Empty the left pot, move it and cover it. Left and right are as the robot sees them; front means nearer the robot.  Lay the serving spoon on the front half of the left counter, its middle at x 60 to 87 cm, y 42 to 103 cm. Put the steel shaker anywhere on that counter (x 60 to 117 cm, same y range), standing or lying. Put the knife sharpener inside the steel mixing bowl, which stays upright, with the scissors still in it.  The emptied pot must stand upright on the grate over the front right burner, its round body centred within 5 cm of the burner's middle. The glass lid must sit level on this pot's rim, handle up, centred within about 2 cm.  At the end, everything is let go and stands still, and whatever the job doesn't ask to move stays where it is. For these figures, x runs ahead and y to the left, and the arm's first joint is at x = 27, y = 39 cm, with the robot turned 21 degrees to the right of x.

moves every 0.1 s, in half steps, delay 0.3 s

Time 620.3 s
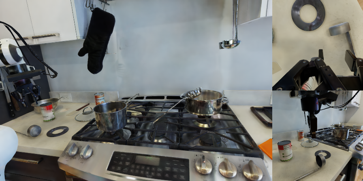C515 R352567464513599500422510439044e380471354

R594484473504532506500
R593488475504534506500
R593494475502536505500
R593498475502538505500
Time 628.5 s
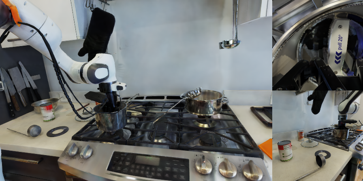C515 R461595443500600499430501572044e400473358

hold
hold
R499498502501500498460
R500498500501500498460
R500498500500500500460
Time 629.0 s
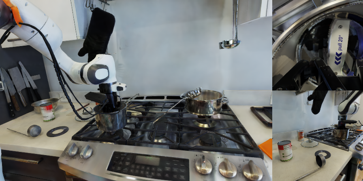C515 R461595443499600498430501571044e400473358

R499498497500500500469
R502498496500500500475
R502498496500500500475
R500498496500500500475
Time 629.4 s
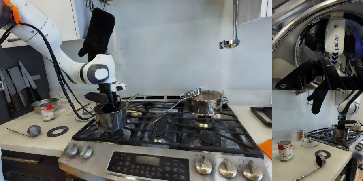C515 R461595444500600499430501571025e400473358

hold
hold
hold
hold
hold
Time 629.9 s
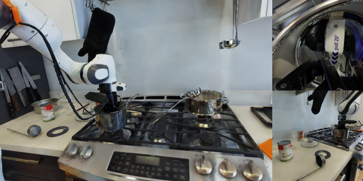C515 R461595443500600499430501571025e400473358

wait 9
R502456501
R502414501
R500372500
R500348500
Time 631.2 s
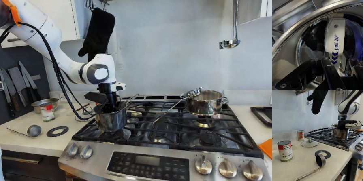C515 R461595443500600499430501571025e399472357

R500342500
R500344500
R487362507
R475378514499500502490
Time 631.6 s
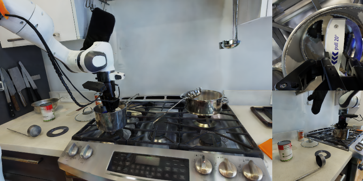C515 R461575443500600500430500571025e395471351

R454416526501502503490
R436446535503502504490
R421476541503504504490
R414492542504506504490
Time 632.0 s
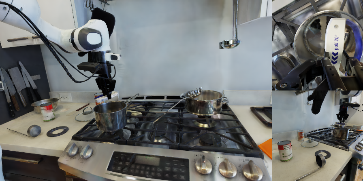C515 R458556444500600502429499570025e390470345

R411500540504506504490
R412502539504506504490
R414504538505506503490
R415502540508508502490
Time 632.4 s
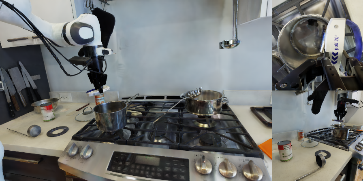C515 R445552450498600505428495569025e388469343

R414504542511508501490
R414504542511508501490
R415504540511506501490
R415504540508506502490
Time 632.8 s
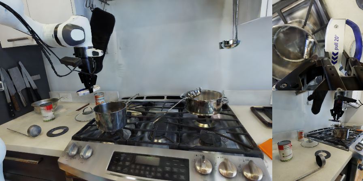C515 R434552455496600508428492569025e386469341

R415504540508506502490
R416504543510508503490
R415504545510508503490
R417506546510508503490
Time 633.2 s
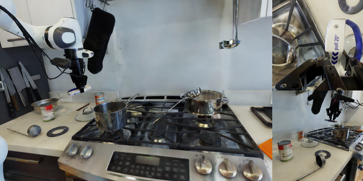C515 R418552461494599513428487568025e384469340

R416506548510506503490
R416506548510506503490
R417508550510506503490
R418512553508508502490
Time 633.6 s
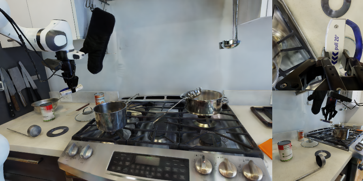C515 R407552467493598517428483567025e383470339

R420514558507508504490
R420518563507506504490
R420520567508506506490
R420520572508506506490
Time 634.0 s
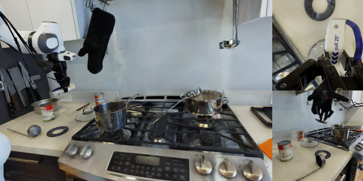C515 R393552473492597522428479566025e382470340

R420518576508506506490
R418518580508506506490
R419518582506506505490
R422520584506504505490
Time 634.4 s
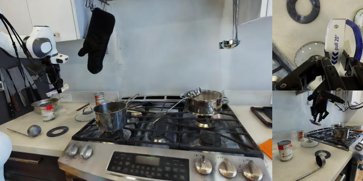C515 R382554479491596526429476566025e382470343

R426522586506504505490
R427522589507504504490
R429524590507504504490
R428526591505504503490
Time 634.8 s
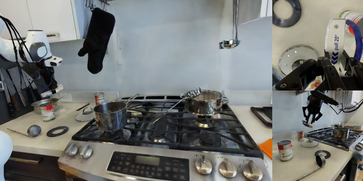C515 R370556487489595531429471564025e382470349

R427528593504504504490
R428528596506506505490
R429530599506506505490
R429530599506504505490
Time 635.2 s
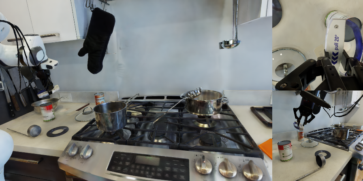C515 R360558496488593534429468563025e383472357

R429532599506504505490
R430532601508504506490
R430534601508504506490
R432534600508506506490
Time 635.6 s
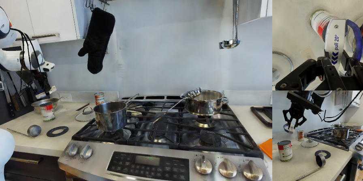C515 R350562505487592537430465562025e385475368

R432536600506506505490
R434536601506506505490
R433536603508506506490
R433536603508506506490
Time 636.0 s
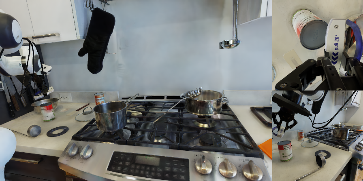C515 R339566517486590541430461560025e384480380

R433538603508506506490
R433538603508506506490
R439538599508506506490
R446536591506506505490
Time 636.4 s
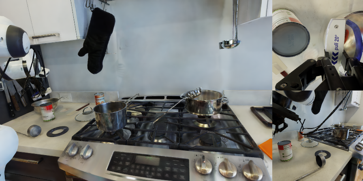C515 R329569527484588544430458558025e382487390

R456534583507506504490
R472526566505506503490
R478524558504506502490
R483522552504506502490
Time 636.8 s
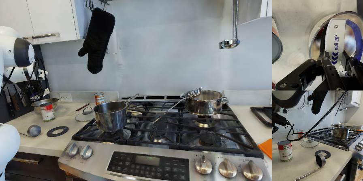C515 R320572536482587547431455557025e379495398

R486522547504508502490
R487524540502508501490
R488524538502508501490
R488524537502508501490
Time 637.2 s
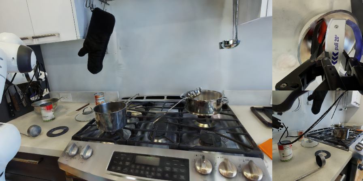C515 R316573541481585549431453555025e376500402

R491524536500508500490
R494524535500506500490
R498522530500506500490
R503522526498508499490
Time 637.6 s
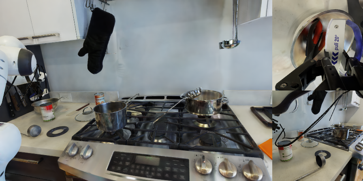C515 R314574544481584550432452555025e375503404

R505522521498508499490
R507520517498508499490
R506520514498506499490
R508520515498506499490
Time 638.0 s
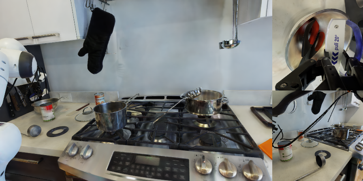C515 R313574545480584551432451554025e374505405

R507518513498506499490
R504514511
R501506507
R499500502
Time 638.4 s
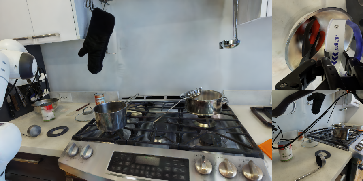C515 R313576547482584551433452556025e374506406

hold
R499496497
R500498496
R502500496
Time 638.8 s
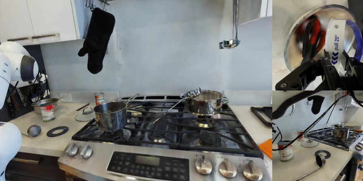C515 R313577548482584551433452557025e373508407

R502500496
R502500496
R502500496
R502500496
R502500496
R496528504498494490490
R491554513496490480490
R484572523499486475490
R479576534501484476490
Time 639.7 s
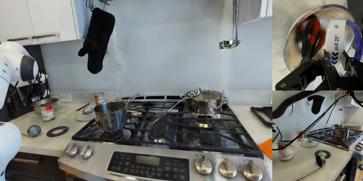C515 R314577548483585550433453557025e372509408

R479570539502486479490
R485548535502488487490
R488536534504490488490
R491528531503490490490
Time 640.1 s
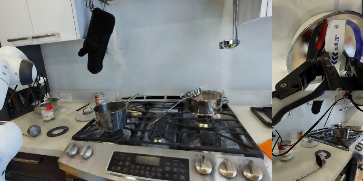C515 R312588548492587548425463555025e369514410

R493524528503490490490
R492524525502490492490
R491524522502490492490
R494524521502492492490
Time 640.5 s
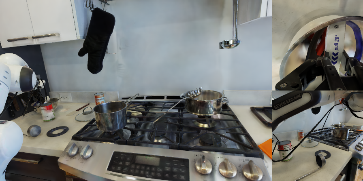C515 R311592551495588548422467552025e365521412

R493524519502492492490
R493524519502492492490
R494520517503492495490
R495514515502494496490
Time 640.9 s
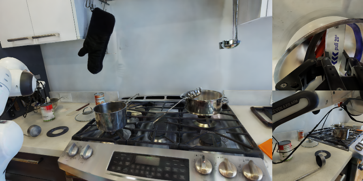C515 R310595552497588548419470551025e363526413

R498510513501494498490
R499506511
R499504511
R498506508
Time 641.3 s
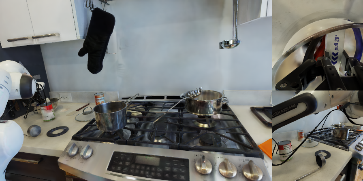C515 R310597553498588548418471550025e362529414

R498506508
R496506504
R496504503
R496502500
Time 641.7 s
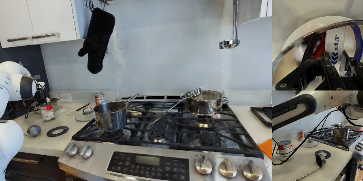C515 R310597554499587549417472549025e362530414

R496500498
R497498496
R497498496
R500498496
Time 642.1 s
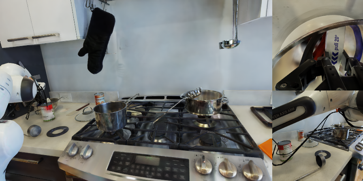C515 R310598555498587549417472548025e362532414

R500500496
hold
hold
hold
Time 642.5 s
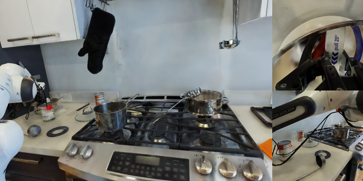C515 R309598555498587549417471548025e362532414

hold
R504500497500500500516
R504500497500500500516
R504500497500500500516
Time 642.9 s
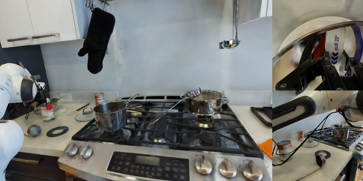C515 R309598555498587549417471548025e362532414

R502500496500500500508
hold
hold
hold
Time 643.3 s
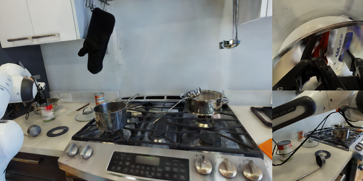C515 R309598555498587548417471548041e362532414

hold
hold
hold
hold
